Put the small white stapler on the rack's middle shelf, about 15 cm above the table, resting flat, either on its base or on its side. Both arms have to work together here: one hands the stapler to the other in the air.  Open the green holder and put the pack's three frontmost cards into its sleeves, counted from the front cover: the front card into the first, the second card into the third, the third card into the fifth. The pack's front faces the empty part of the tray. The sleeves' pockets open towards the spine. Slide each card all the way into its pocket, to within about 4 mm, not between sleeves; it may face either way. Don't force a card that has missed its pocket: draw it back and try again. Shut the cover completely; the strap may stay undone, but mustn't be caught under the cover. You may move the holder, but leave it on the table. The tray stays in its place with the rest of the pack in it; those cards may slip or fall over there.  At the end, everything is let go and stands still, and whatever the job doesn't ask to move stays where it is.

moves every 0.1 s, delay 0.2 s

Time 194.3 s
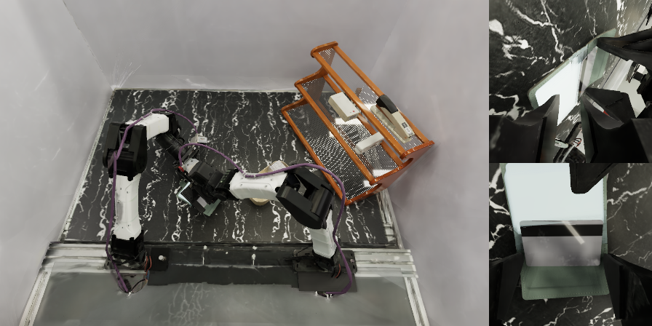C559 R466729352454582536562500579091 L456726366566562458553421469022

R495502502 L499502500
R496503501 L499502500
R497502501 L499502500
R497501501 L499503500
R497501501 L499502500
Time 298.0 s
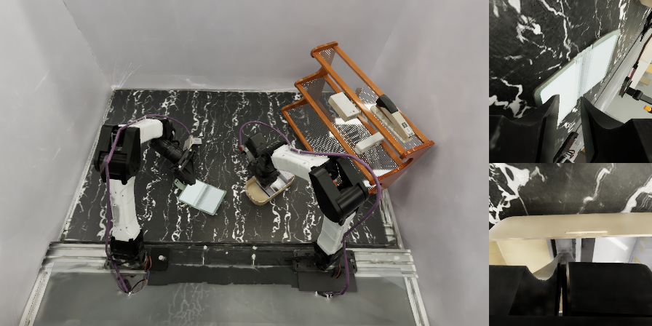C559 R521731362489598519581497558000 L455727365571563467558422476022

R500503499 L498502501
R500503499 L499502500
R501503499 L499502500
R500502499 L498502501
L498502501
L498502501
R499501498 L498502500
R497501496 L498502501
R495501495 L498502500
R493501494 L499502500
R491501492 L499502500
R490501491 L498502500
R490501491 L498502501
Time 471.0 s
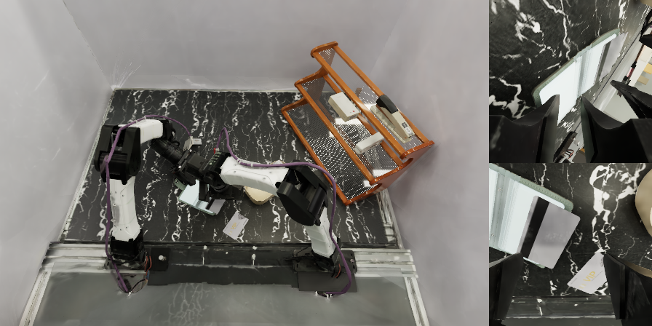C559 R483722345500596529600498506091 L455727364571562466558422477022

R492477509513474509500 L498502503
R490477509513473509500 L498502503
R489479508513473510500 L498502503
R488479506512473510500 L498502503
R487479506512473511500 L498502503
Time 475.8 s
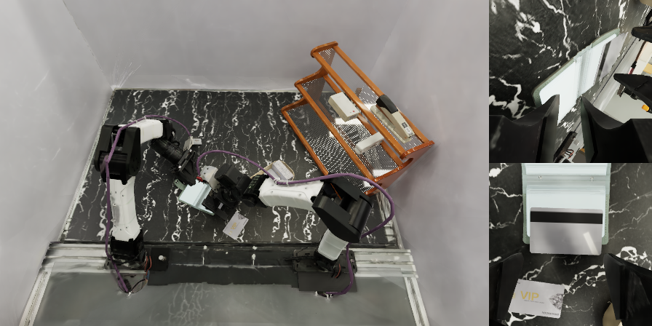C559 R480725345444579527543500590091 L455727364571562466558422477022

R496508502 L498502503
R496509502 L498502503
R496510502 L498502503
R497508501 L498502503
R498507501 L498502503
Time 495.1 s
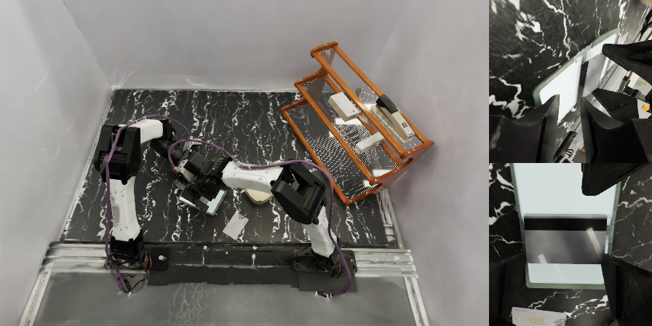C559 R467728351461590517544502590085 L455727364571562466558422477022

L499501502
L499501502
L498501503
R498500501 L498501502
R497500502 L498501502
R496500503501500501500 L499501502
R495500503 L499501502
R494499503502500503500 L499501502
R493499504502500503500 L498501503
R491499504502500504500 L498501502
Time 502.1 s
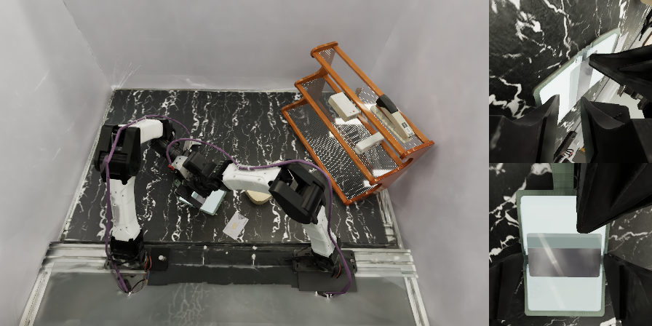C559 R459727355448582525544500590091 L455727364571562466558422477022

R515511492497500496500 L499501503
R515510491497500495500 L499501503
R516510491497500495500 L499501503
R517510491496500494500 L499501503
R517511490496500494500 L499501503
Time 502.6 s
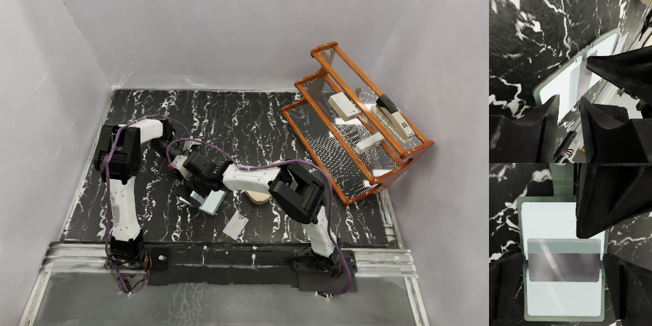C559 R458727356446580526544500590091 L455727364571562466558422477022

R518510490496500494500 L499501503
R517509491496500494500 L499501503
R513504493497500495500 L499501503
R508499496498500497500 L499501503
R507499495498500497500 L499501503
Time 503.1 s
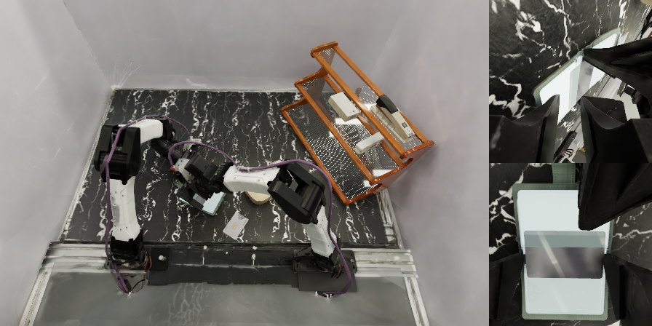C559 R460730354449582524544501590091 L455727364571562466558422477022

R507499496498500497500 L499501503
R507499496498500497500 L499501503
R506498497 L499501503
R505498497 L499501503
R502500498 L499501503
L499501502
L499501503
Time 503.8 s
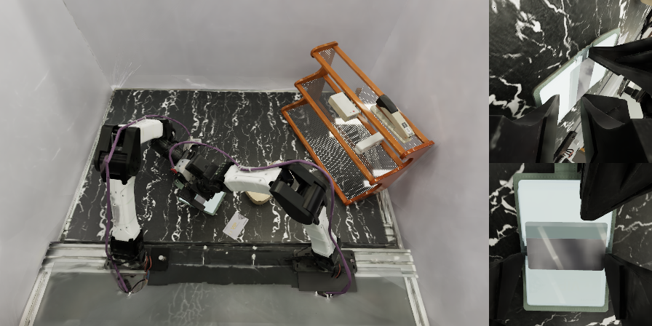C559 R462730353451584523543501590091 L455727364571562466558422477022

L499501503
L499501503
L499501503
L499501502
L499501502
L499501503
L499501503
R499501501500501501490 L499501503
R499501501500501501490 L499501503
R499501501500501501492 L499501503
L499501503
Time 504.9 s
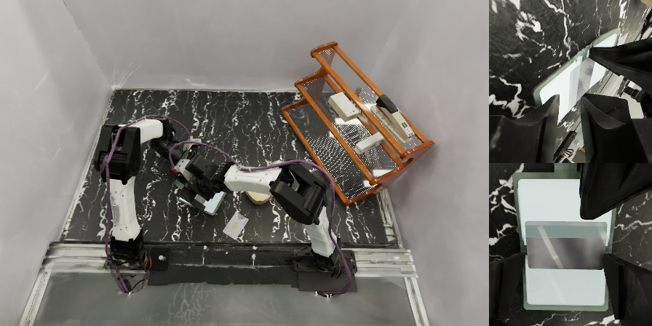C559 R462730353451584523544501590085 L455727364571562466558422477022

L499501503
L499501503
R499501500500500500506 L499501503
L499501503
L499501503
L499501503
L499501502
L499501503
L499501503
L499501502
L499501503
L499501503
L499501503
L499501503
L499501503
L499501503
L499501502
R498500501 L499501503
R497500502 L499501503
R496500502501500501500 L499501503
R495500503 L499501503
R494500503 L499501503
R493500504 L499501502
R492500504 L499501503
R491500505 L499501503
R490500505 L499501503
R490500505502499502500 L499501503
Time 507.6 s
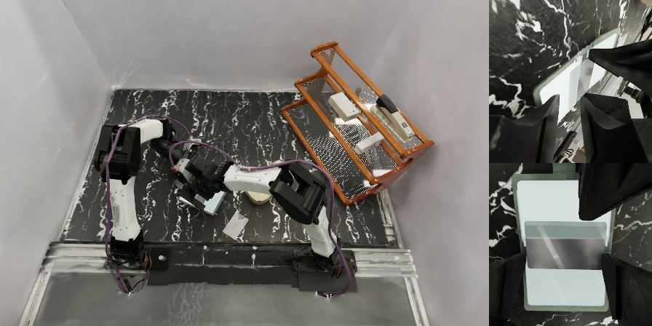C559 R462730353451584523545502589085 L455727364571562466558422477022

R489500506502499503500 L499501503
R489499506502499503500 L499501502
R489499506502499503500 L499501503
R489499505502499503500 L499501503
R490499505502499503500 L499501503
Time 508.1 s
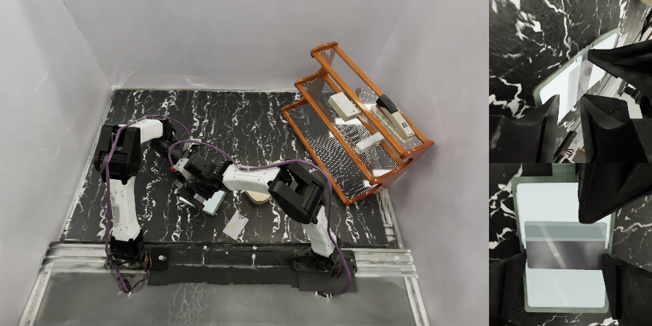C559 R461730354452585523545502589085 L455727364571562466558422477022

R491499505502499503500 L499501503
R491499504502499503500 L499501503
R493499504502499502500 L499501503
R493499504502499502500 L499501502
R493498503502499502500 L499501502
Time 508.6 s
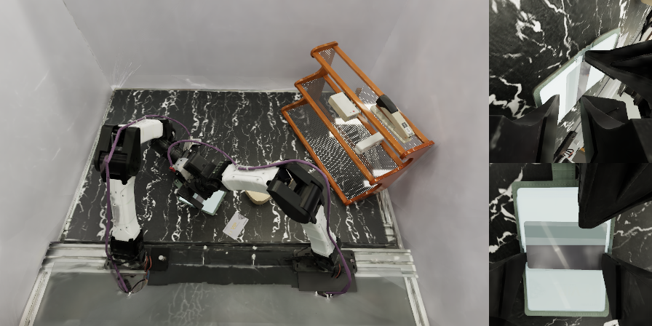C559 R460730354451584523545502589085 L455727364571562466558422477022

R494498503502499502500 L499501503
R494498503502499502500 L499501503
R495498503502499502500 L499501502
R495498503502499502500 L499501502
R495498503 L499501502
R495498503 L499501502
R495498503 L499501503
R495498503 L499501503
R495498502 L499501503
R495498502 L499501502
R495498502 L499501503
R496498502 L499501502
R497498502502499502514 L499501502
R499498501502499502507 L499501502
R501498500502499502506 L499501502
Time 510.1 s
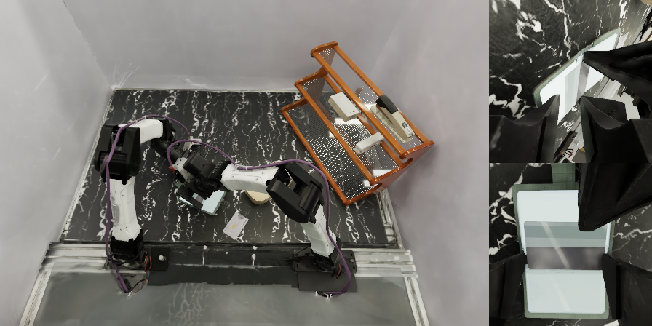C559 R460730354451584523545502589085 L455727364570562466558422477022

R505498498 L499501502
R507498497 L499501502
R509498496 L499501503
R511498496 L499501503
R513498495 L499501502
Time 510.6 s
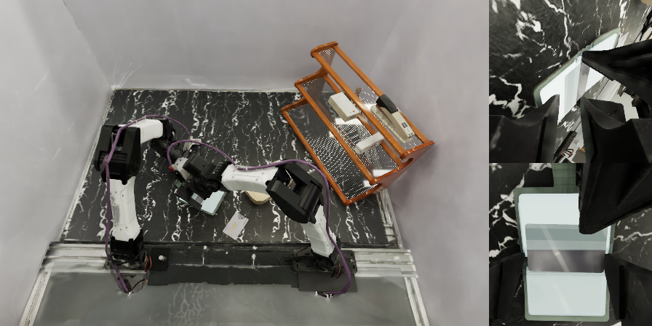C559 R459730354449583524545502589090 L455727364570562466558422477022

R513498495 L499501502
R513498495 L499501502
R513498494 L499501502
R513499494 L499501502
R513498494499499497500 L499501502
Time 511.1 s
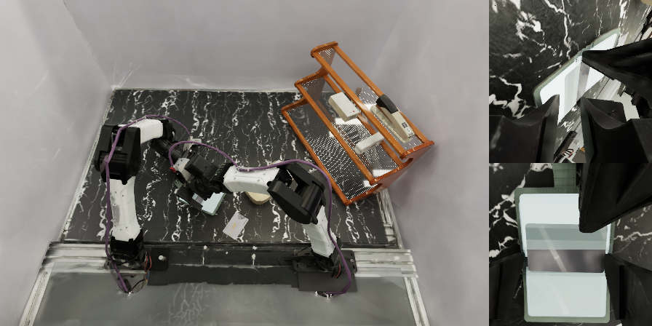C559 R459730354447581525545502589090 L455727364570562466558422477022

R513498495499499497500 L499501502
R512499495499500497500 L499501502
R511498494499500497500 L499501502
R510499495499500497500 L499501502
R508499497499501497500 L499501502
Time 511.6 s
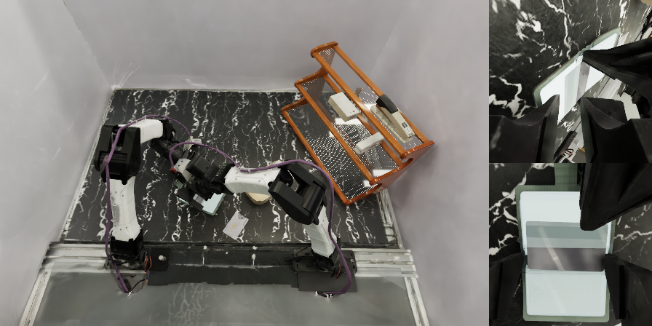C559 R461730354447581524543501590091 L455727364570562466558422477022

R505499498 L499501502
R503499499 L499501502
R502500500 L499501502
L499501502
L499501502
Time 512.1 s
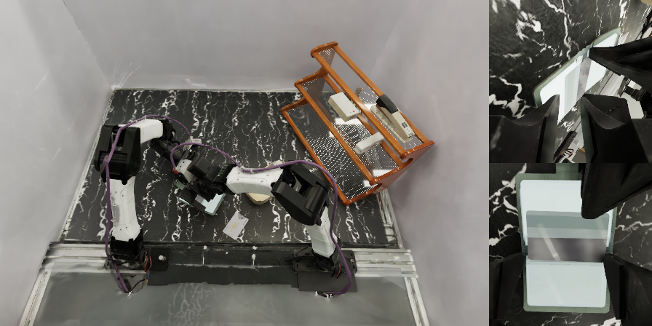C559 R462729353448582524543501590091 L455727364570562466558422477022

L499501502
L499501502
R500500501 L499501502
R500500502 L499501502
R500499503 L499501502
R500500502 L499501502
L499501502
R500501502 L499501502
L499501502
L499501502
R501502501 L499501502
R501502501 L499501502
R501502501 L499501502
R501502501 L499501502
R502502501 L499501502
R502502500 L499501502
R501502500 L499501502
R502502500 L499501502
R502502500 L499501502
R501502500 L499501502
R501502500 L499501502
R501502500 L499501502
R501501500 L499501502
R501500500 L499501502
R501499501 L499501502
R500498501 L499501502
R500498501 L499501502
R500498501 L499501502
R499498501 L499501502
R499497501 L499501502
R499498501 L499501502
R499498501 L499501502
R499498501 L499501502
R499498501 L499501502
R499498501 L499501502
R499498501 L499501502
R499498501 L499501502
R498498501 L499501502
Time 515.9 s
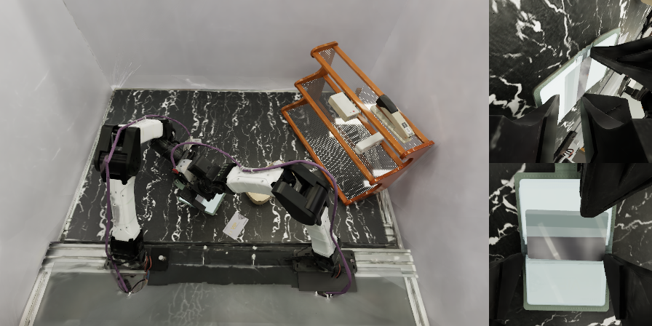C559 R463729353449583523544501590091 L455727364570562466558422477022

R498498501 L499501502
R498499501 L499501502
L499501502
R499501501 L499501502
R499501502 L499501502
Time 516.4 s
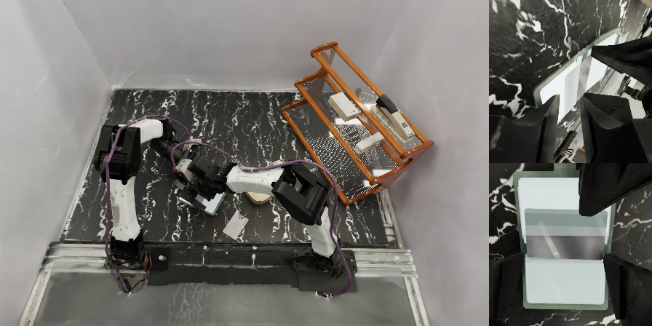C559 R463729353449583523544501590091 L455727364570562466558422477022

R499501502 L499501502
R499502502 L499501502
R498503501 L499501502
R498503502 L499501502
R498503502 L499501502
R498503502 L499501502
R498503501 L499501502
R498503501 L499501502
R498503501 L499501502
R498503501 L499501502
R498503501 L499501502
R498503501 L499501502
R498503501 L499501502
R499502500 L499501502
L499501502
L499501502
L499501502
R500501499500499500490 L499501502
R500501500500499500490 L499501502
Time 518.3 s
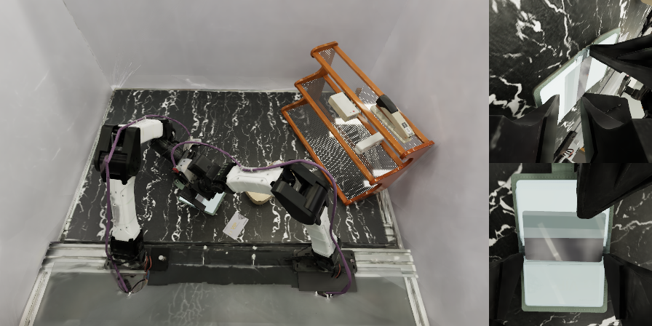C559 R462730354449583524544501590091 L455727364570562466558422477022

R500501500500499500492 L499501502
R500501499500500500494 L499501502
R500501499500500500494 L499501502
L499501502
L499501502
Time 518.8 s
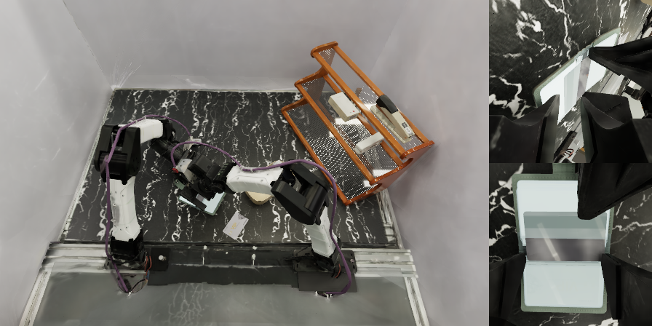C559 R462730354448582523543501590085 L455727364570562466558422477022

L499501502
R501501499499500500506 L499501502
L499501502
L499501502
L499501502
L499501502
L499501502
L499501502
L499501502
L499501502
L499501502
L499501502
L499501502
L499501502
R500501501 L499501502
R499500501 L500501502
R498500501 L499501502
R497500502 L499501502
R495500502 L499501503
R494500502 L499501502
R493499503 L499501502
R492499503 L499501502
R491499504 L499501502
R490499504 L499501502
R489498505 L499501502
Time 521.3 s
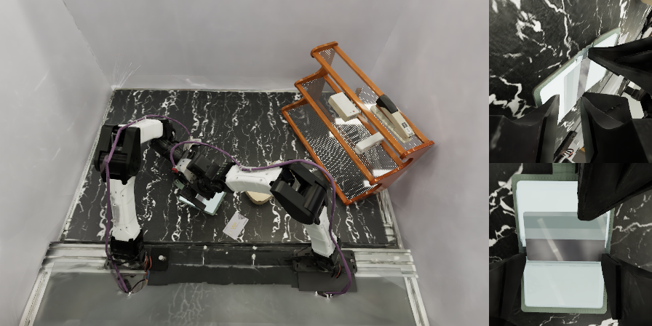C559 R462730354449583523543502590085 L455727364570562466558422477022

R488498505 L500501502
R489498505 L500501502
R489498505 L499501502
R489498505502500502500 L499501502
R489498505502500502500 L499501503
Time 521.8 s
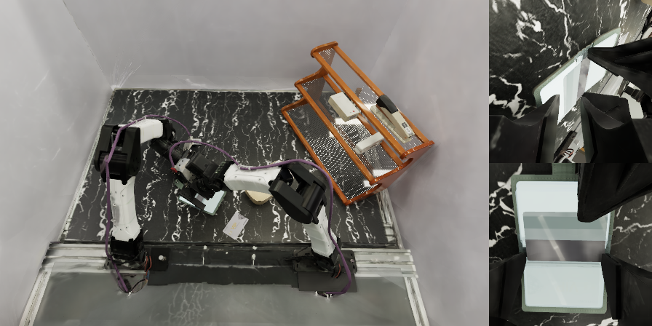C559 R462730354451584522543502590085 L455727364570562466558422477022

R489498505502500502500 L499501502
R489498505502500503500 L499501502
R489498504502500503500 L499501502
R489498504502500503500 L499501502
R489498504502500503500 L499501502
R489498504502500503500 L499501502
R489498504502500503500 L500501502
R489498504502500503500 L500501502
R489498504502500503500 L499501502
R489497504502500503500 L499501502
R490496503502500503500 L499501503
R491495503502500503500 L499501502
R492495503502500503500 L499501502
R491494503502500503500 L499501502
R491494503502500503500 L499501502
R490494503502500503500 L499501502
R489494504502500503500 L499501502
R488494504502500503500 L500501502
R487494505502500503500 L500501502
R487494505502500503500 L499501502
R487494505502500503500 L499501502
R487493505502500503500 L499501503
R487493505502500503500 L499501502
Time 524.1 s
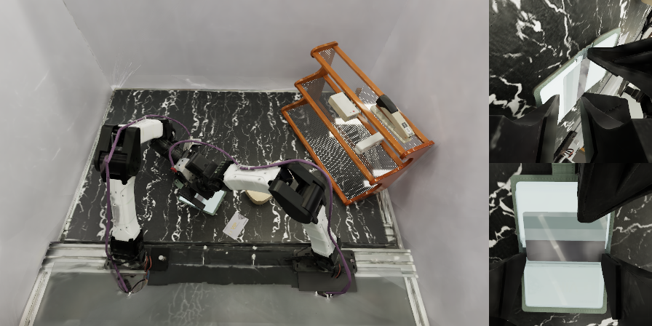C559 R462730354451584522543502590085 L455727364570562466558422477022

R487493505502500503500 L499501502
R487493505502500503500 L499501502
R487493505502500503500 L500501502
R487493505502500504500 L499501502
R487493505502500504500 L499501502
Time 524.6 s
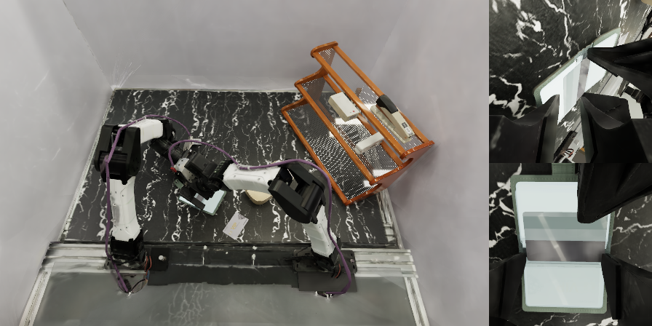C559 R462730354452585521543502590085 L455727364570562466558422477022

R487493505502500504500 L499501502
R487493505502500504500 L499501502
R488494505503500504500 L499501502
R488493505503500504500 L499501502
R487493505503500504500 L500501502
R489493504503500504500 L500501502
